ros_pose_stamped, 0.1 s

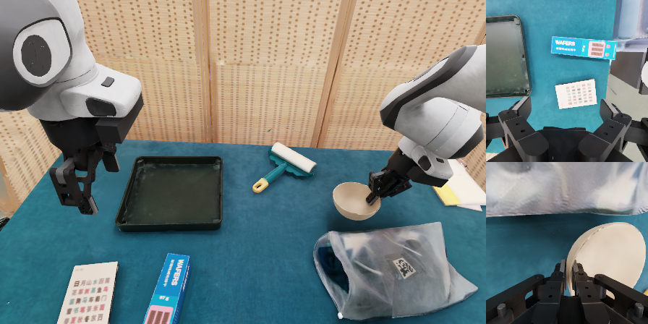R 577 -313 86, -7 34 -94, -22 91 34, 6. L 335 252 319, 2 1 -100, -100 -1 -2, 85. Camera 8 16 670, 76 3 -65, 6 -100 3
right_pose: {position: {x: 0.5767, y: -0.3129, z: 0.0864}, orientation: {x: 0.114, y: -0.978, z: -0.174, w: 0.017}}
right_gripper: {position: 0.0064}
left_pose: {position: {x: 0.3351, y: 0.2516, z: 0.3191}, orientation: {x: -0.712, y: 0.702, z: -0.005, w: 0.011}}
left_gripper: {position: 0.0849}

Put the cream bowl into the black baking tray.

right_pose: {position: {x: 0.5768, y: -0.3127, z: 0.0884}, orientation: {x: 0.114, y: -0.978, z: -0.174, w: 0.018}}
right_gripper: {position: 0.0000}
